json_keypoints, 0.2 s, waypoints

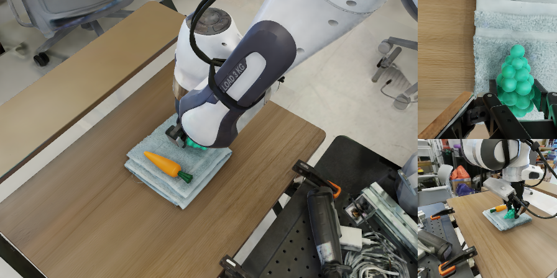R 594 -17 43, 15 2 -99, -7 100 1, 43. Camera 211 359 780, 38 -44 -81, -76 -65 0
{"arm": {"points": [575.8, -19.2, 161.4, 596.2, -48.2, 42.5, 592.1, 14.7, 43.1]}}

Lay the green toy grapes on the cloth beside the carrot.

{"arm": {"points": [573.6, -19.1, 163.2, 592.5, -28.2, 44.5, 591.0, -5.1, 44.7]}}
